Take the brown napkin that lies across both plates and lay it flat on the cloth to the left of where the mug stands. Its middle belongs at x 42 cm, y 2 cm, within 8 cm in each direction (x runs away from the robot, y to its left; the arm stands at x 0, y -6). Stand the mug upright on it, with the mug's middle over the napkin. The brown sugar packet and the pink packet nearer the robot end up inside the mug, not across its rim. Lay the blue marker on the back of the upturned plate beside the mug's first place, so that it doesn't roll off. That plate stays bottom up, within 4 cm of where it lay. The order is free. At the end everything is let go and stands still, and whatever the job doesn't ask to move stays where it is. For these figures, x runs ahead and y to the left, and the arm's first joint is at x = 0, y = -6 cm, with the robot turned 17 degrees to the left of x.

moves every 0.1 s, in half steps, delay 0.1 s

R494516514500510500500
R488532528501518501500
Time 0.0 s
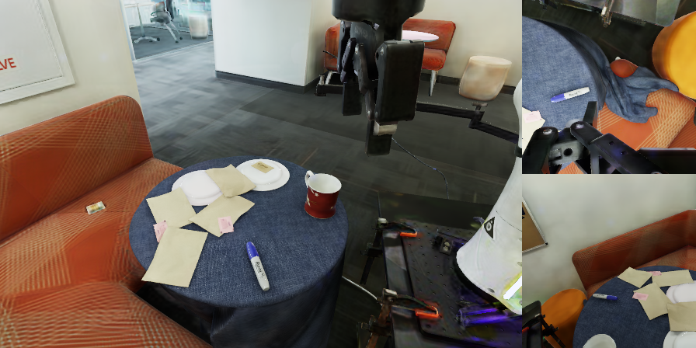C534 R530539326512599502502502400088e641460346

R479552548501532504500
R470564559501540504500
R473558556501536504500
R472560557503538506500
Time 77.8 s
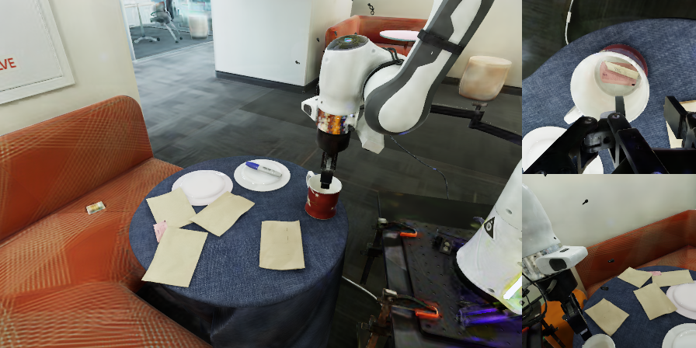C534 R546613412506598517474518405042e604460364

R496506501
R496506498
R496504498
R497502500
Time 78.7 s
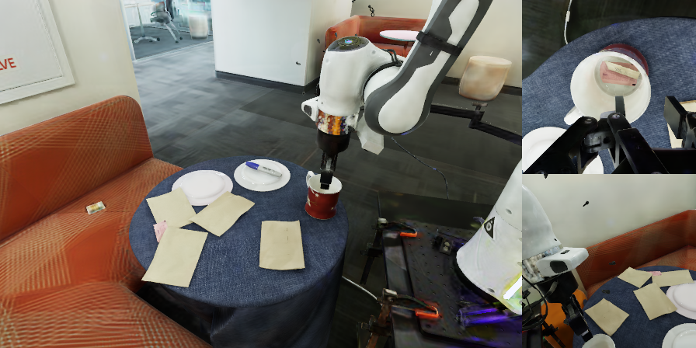C534 R545614413506598517474518405042e603461365

hold
hold
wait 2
R500522500
R497546500
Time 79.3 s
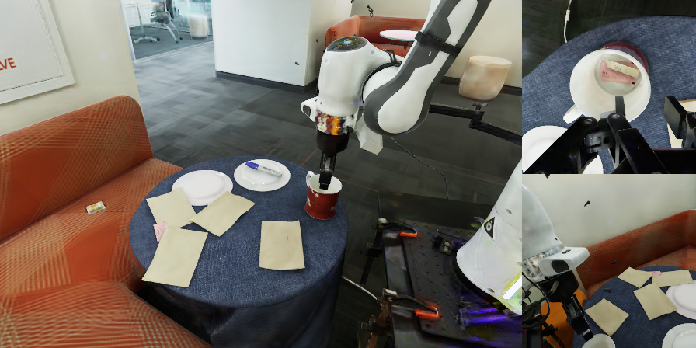C534 R545614413506598517475518405042e603461366

R497566500
R496580501
R497566503
R494550503
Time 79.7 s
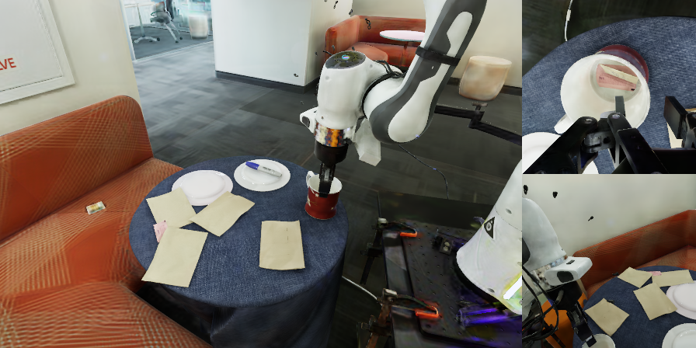C534 R545622412506598518475519405042e598464372

R493530501
R492516500
R494510500
R497508500
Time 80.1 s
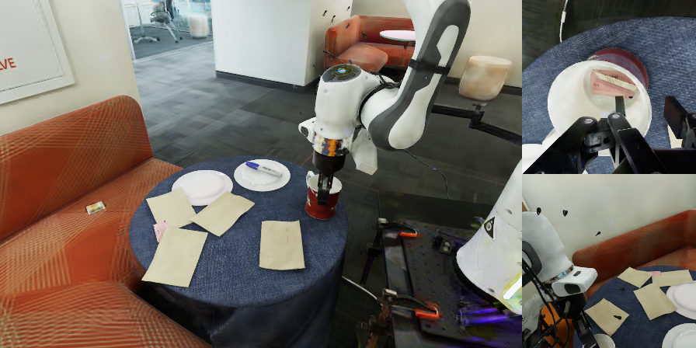C534 R545627412506598516475517405042e594467378

R497506500501500501460
R497504500501500501460
R497502500501500501461
R497500500501500501471
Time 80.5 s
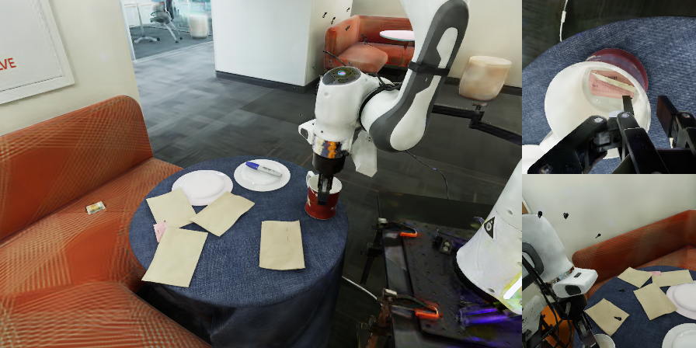C534 R545628412506598517475518405025e593467379

R497498500501500501480
R497498500501500501489
R497498500501500501493
R497498500500500500493
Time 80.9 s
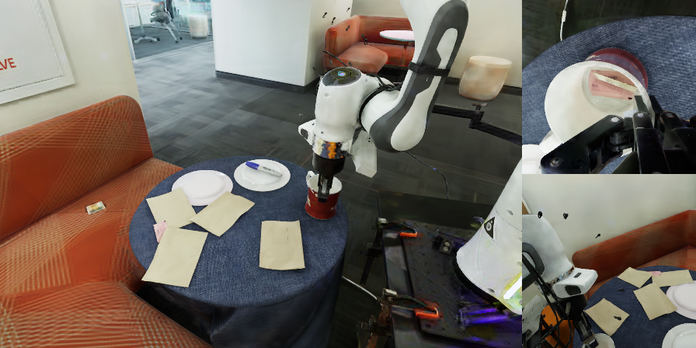C534 R545628412506598517475518405007e593467379

R499498501499500501493
hold
hold
hold
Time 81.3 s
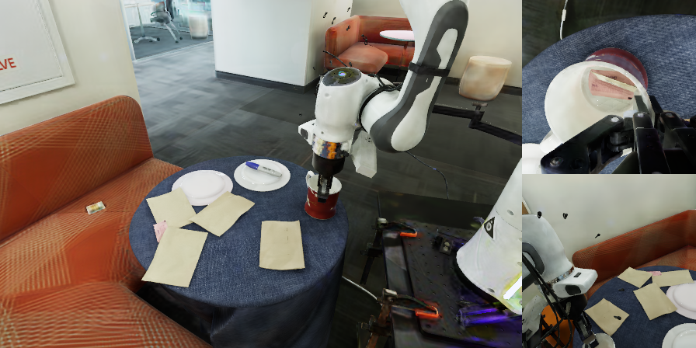C534 R545628412506598517475518405007e593467378

hold
R499474499
R497450497
R481436477
R473426457
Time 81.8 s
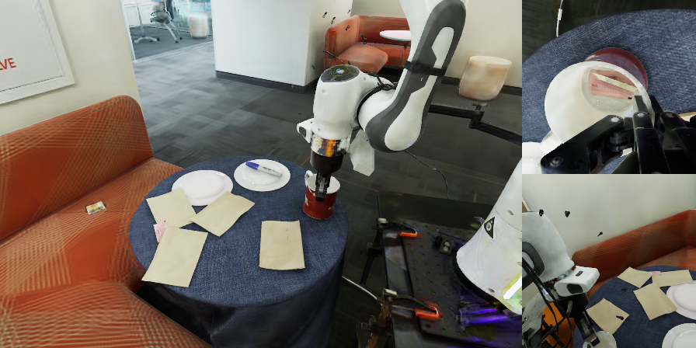C534 R543627412504599515473515405007e593467377

R476428446506496494493
R473442434507496493493
R471456431506498492493
R466468430504500493493
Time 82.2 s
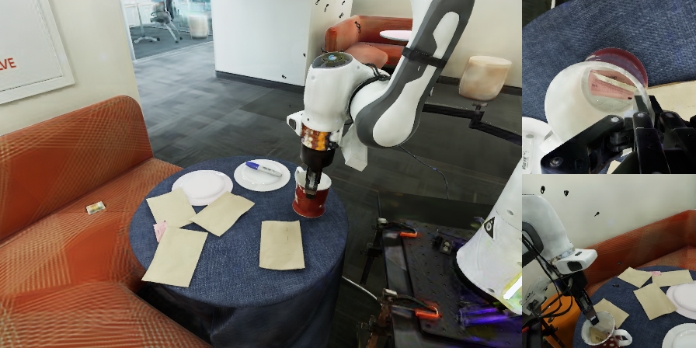C534 R534620404503599515475515404007e596464371

R462476428504502493493
R455480430504502493493
R451482434506504494493
R448490436506504494493
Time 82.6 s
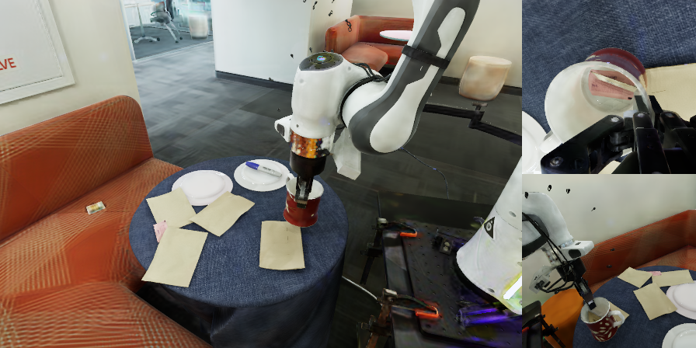C534 R527618393503599515476515404007e594463366

R452500441504504493493
R457506449504504493493
R464510459503504492493
R475508474504504493493
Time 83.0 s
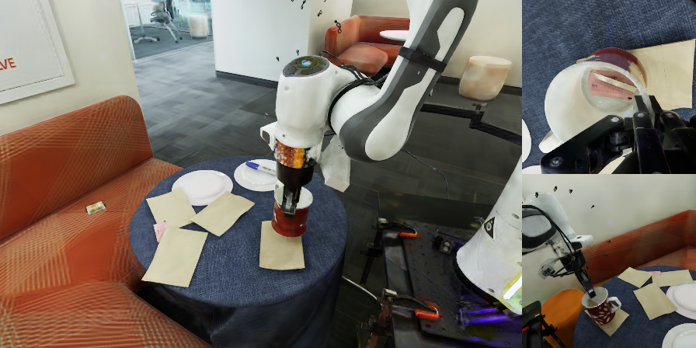C534 R520618383502599515476515404007e591464365

R481512483504504493493
R486512488504504493493
R489512491507502493493
R492512494507502493493
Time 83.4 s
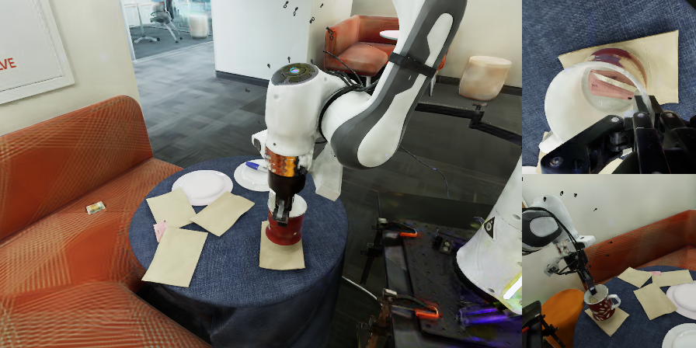C534 R516620379503599514475514404007e588466366

R492510494507500493493
R493510496507500493493
R493508498509500495493
R496506501509502495493
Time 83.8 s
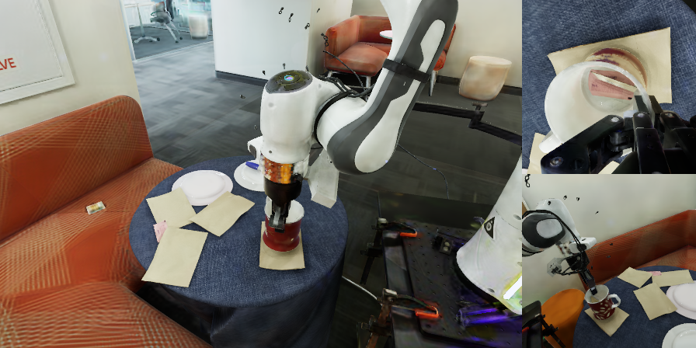C534 R514622377503599513475514404007e585467367

R500502506509502495493
R501498510509502495493
R503496511509500495493
R504494513509500495493
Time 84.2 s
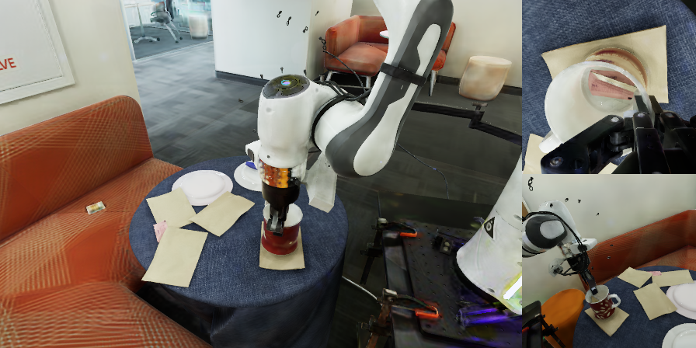C534 R514623376503599513475514404007e583468367

R505494511509500495493
R503494509507500496493
R501496504
R500496503
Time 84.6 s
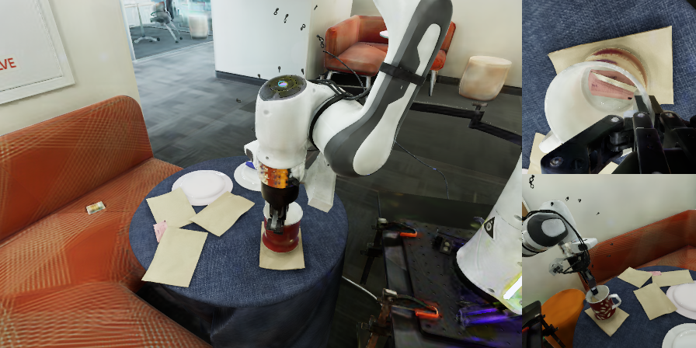C534 R514623377505599516475517405007e583468367

hold
hold
hold
hold
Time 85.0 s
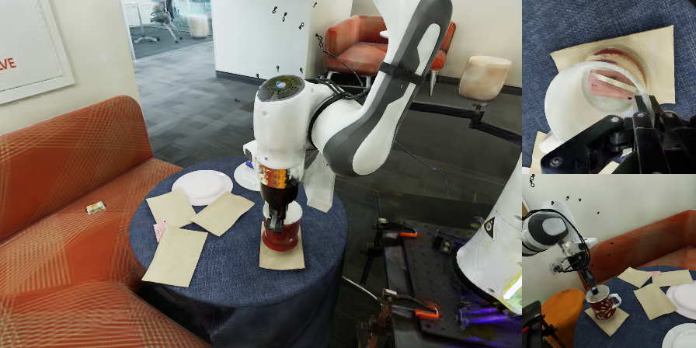C534 R514623377506598517475518405007e583468367

hold
R503510500
R503522500
R503524500
R502524496
R497520491
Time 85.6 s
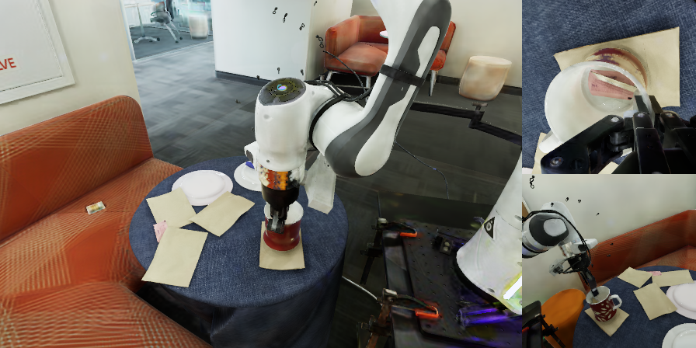C534 R515624378506598519475520405007e583469367

R493516493
R490514493
R490514493
R490516493
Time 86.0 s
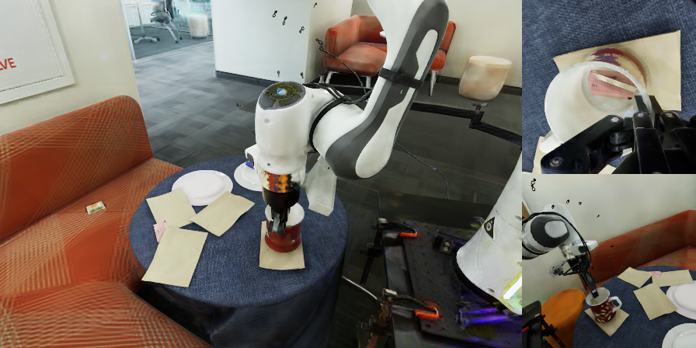C534 R515625378507598519475520405007e582469368

R492516491
R492514491496500504525
R492514491496500504525
R492512491496500504524
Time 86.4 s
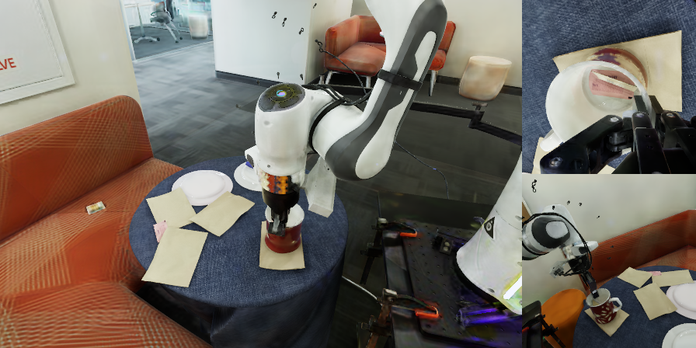C534 R515626378507598519476520405013e581470368

R493514490494502503514
R496514490494502503506
R497514491
R500510494
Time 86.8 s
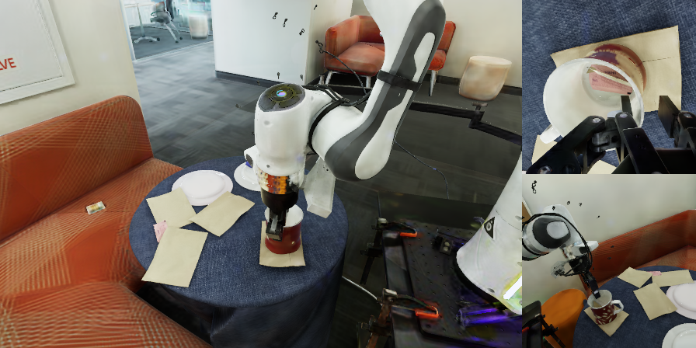C534 R514626378506598518475519405032e581470368

R500506497
hold
hold
hold
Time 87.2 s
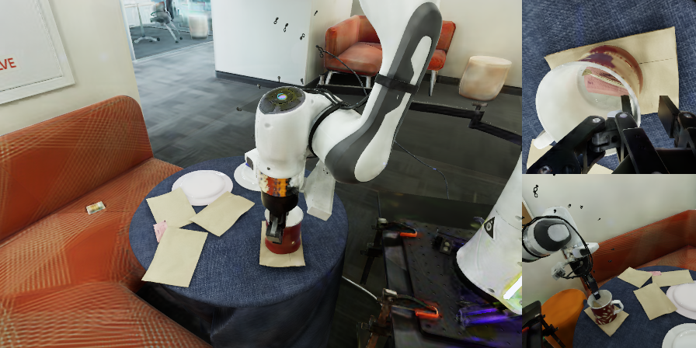C534 R514627377506598517475518405032e580471369

hold
R502470496
R500442492
R500394489500498500530
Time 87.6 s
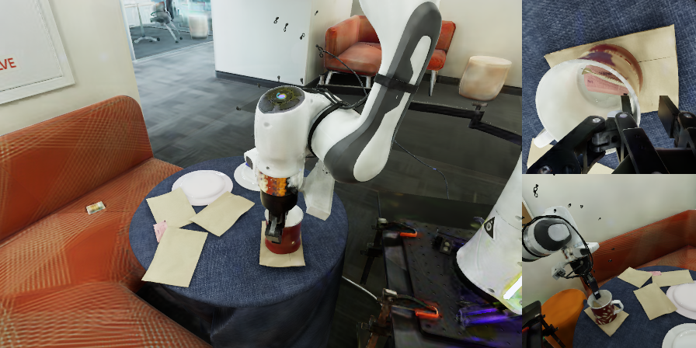C534 R513627377505599516474517405032e581470368

R506354492503496497530
R517346498504494496540
R531354501506494494540
R540402504506494494536
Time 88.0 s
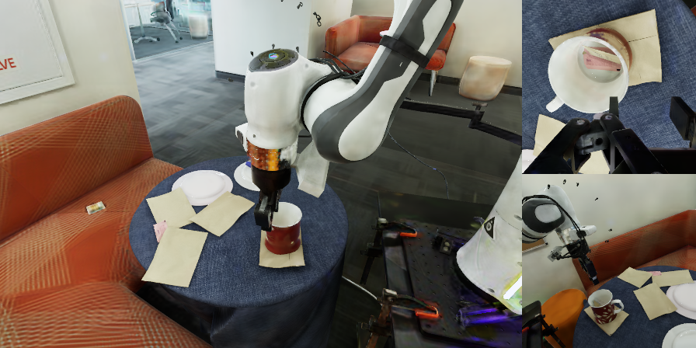C534 R508611375503599515472515405057e589464362

R544444505504494493528
R542476504502494493519
R537492501500496492510
R533496499500496492500
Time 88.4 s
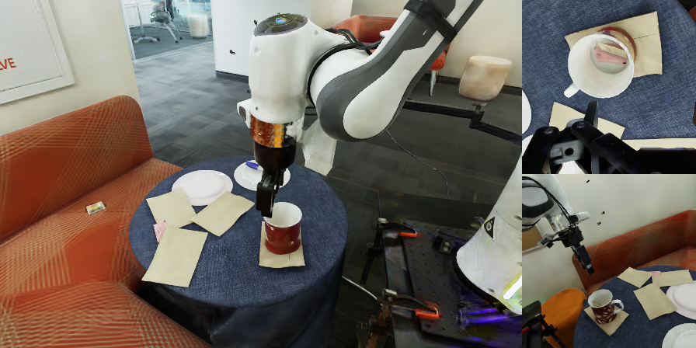C534 R510602375503599517473517405088e598461356

R528494501500496492500
R523492501500496494500
R516490502
R510492502
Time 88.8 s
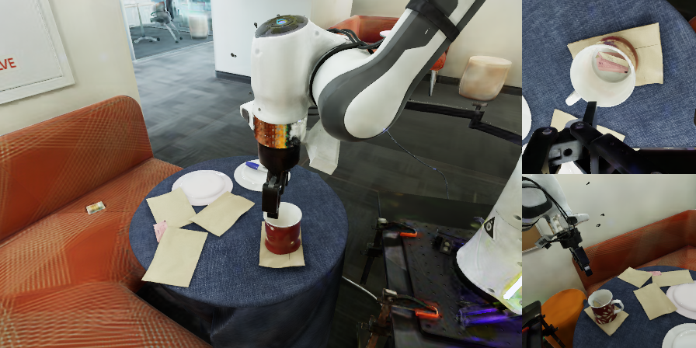C534 R513602375506598516475517405089e599460355

R506496500
hold
hold
R497502500
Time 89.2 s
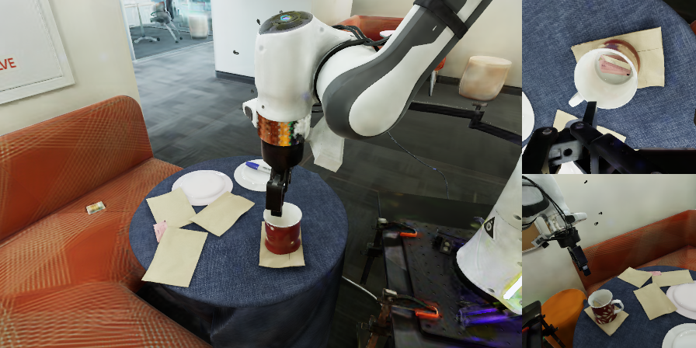C534 R514601375506598517475518405089e600460354

R497502500
R496502498
R496502498
R496502498
R496502498
R496502498
R496502498
R496502498
R496502498
R496502498
R496502498
R496502498
R496502498
R496502498
R497502500
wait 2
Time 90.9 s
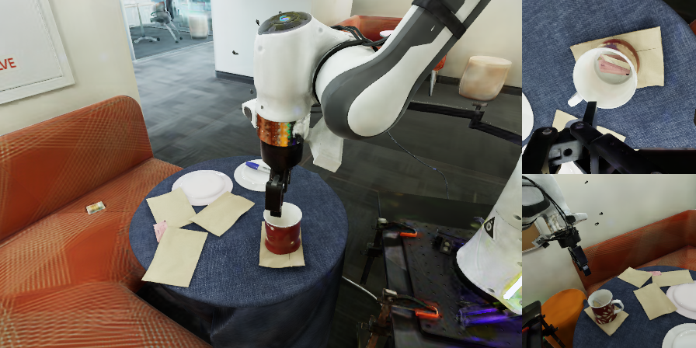C534 R514601375506598517475518405089e600460354

done
